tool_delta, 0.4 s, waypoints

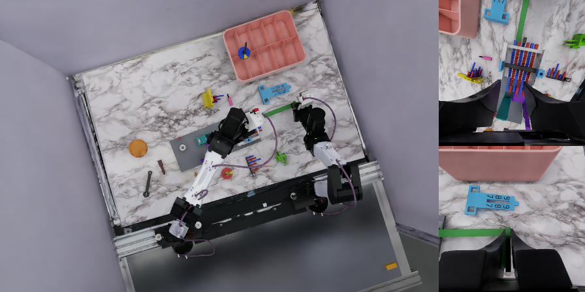R 318 1410 255, -32 49 81, 93 1 36, 8. L 72 1304 146, 45 81 38, 54 10 -84, 49. Camera 1462, 0 100 5, 100 0 0

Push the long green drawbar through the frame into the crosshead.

R501486500499501500497 L500500500500500500501
